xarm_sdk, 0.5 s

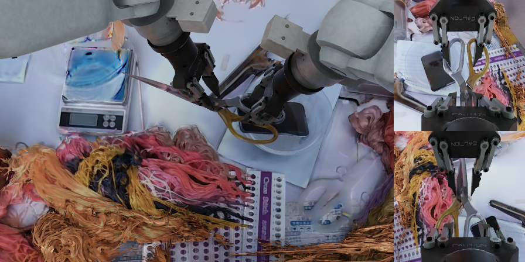R 492 -14 209, 7 37 -93, 98 -21 0, 48. L 501 51 211, -9 -42 -90, -98 22 0, 31. Camera 116 27 942, 40 6 -91, 14 -99 0
right.set_servo_cartesian([492.5, -13.8, 208.8, -179.7, -22.1, 78.0])
right.set_gripper_position(403)
left.set_servo_cartesian([501.2, 51.3, 210.7, 180.0, -25.2, -102.6])
left.set_gripper_position(259)

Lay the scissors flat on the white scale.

right.set_servo_cartesian([487.9, -26.3, 231.8, -179.1, -22.0, 78.2])
right.set_gripper_position(437)
left.set_servo_cartesian([503.6, 53.2, 211.1, 180.3, -25.3, -102.5])
left.set_gripper_position(0)
